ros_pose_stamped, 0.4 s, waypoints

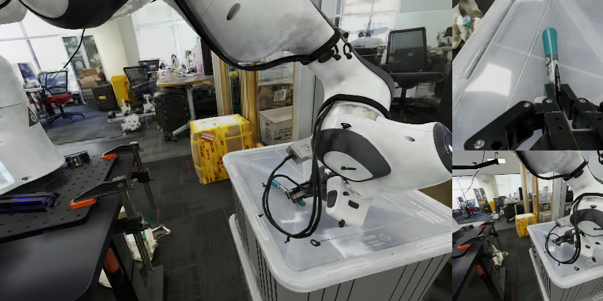R 596 -77 24, -19 74 -64, 97 26 1, 15. Camera 332 -509 380, 19 89 -41, 96 -25 -9
pose: {position: {x: 0.5957, y: -0.0773, z: 0.0244}, orientation: {x: -0.550, y: -0.721, z: -0.262, w: 0.330}}
gripper: {position: 0.0148}

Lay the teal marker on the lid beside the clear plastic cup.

pose: {position: {x: 0.5977, y: -0.0757, z: 0.0199}, orientation: {x: -0.557, y: -0.716, z: -0.257, w: 0.333}}
gripper: {position: 0.0000}
